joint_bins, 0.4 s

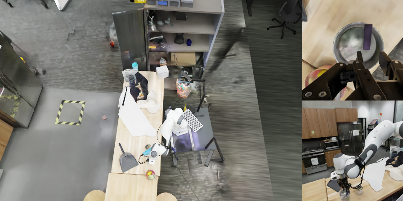R joints 29 8 19 -128 -12 133 -59, 363 385 170, 4 -9 -100, -90 -43 0, 32. Camera 425 956 2787, -5 -46 -89, -99 11 -1

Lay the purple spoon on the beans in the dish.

127 129 129 129 128 127 127 94
